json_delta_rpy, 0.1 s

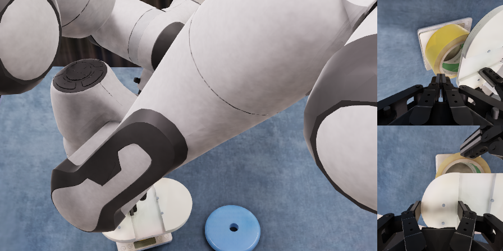R 299 116 111, 1 0 -100, 26 -96 0, 57. L 401 93 101, -50 38 -78, -87 -23 44, 1. Camera -136 -17 835, 66 0 -75, 0 -100 0

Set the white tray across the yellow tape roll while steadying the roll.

{"right": {"grip": 0.20}, "left": {"grip": 0.00}}
